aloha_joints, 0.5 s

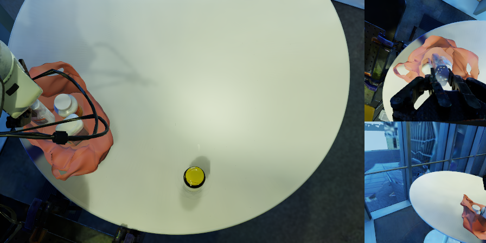R joints 15 -13 3 -149 4 135 82, 397 135 205, 0 0 -100, 91 42 0, 30. Camera 260 -244 1025, 25 9 -96, 35 -94 0
[0.268, -0.221, 0.060, -2.606, 0.068, 2.361, 1.428, 0.34]

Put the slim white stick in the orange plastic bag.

[0.277, -0.013, 0.063, -2.653, 0.075, 2.626, 1.422, 0.00]
